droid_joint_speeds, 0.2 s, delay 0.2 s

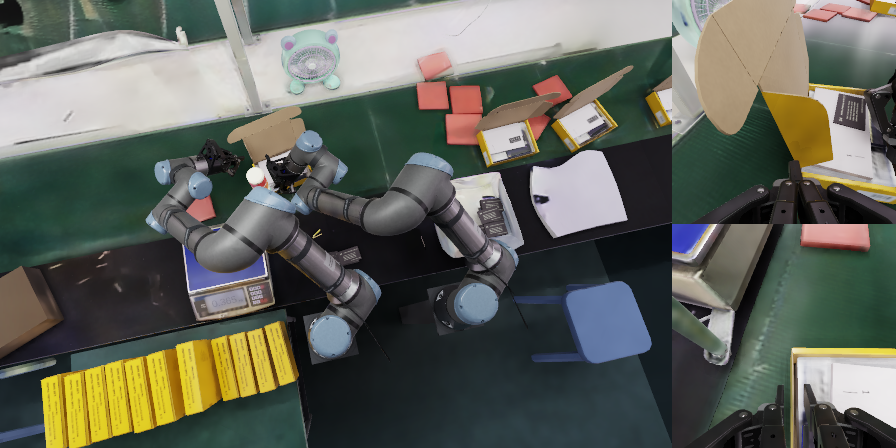R joints -46 -141 -82 -31 116 -58, 572 306 56, -13 48 -87, 97 25 0, 21. L joints -47 -136 -81 -75 44 118, 695 418 118, 30 -70 -64, -92 -40 1, 0. Camera 30 210 1485, 24 -6 -97, -21 -98 1

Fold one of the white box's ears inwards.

[-0.08, 0.03, 0.02, -0.02, 0.06, -0.04, 1.00, -0.01, -0.12, 0.24, -0.11, -0.01, -0.02, 1.00]
